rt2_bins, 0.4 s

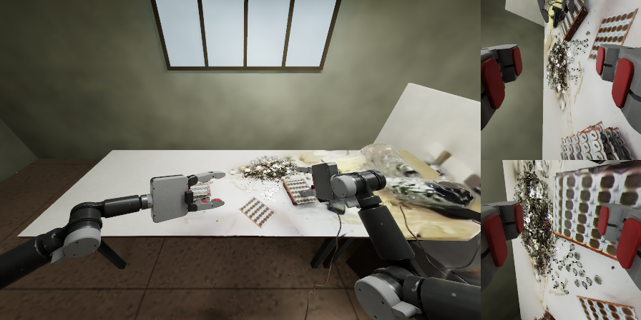R 698 -329 93, 70 13 -71, -70 -9 -71, 104. L 551 78 200, 52 -78 -34, -46 7 -88, 105. Base. Camera 77 -1 713, 79 0 -61, 0 -100 0

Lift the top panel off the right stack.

0 111 126 128 128 128 128 0 128 128 128 128 128 128 1 128 128 128
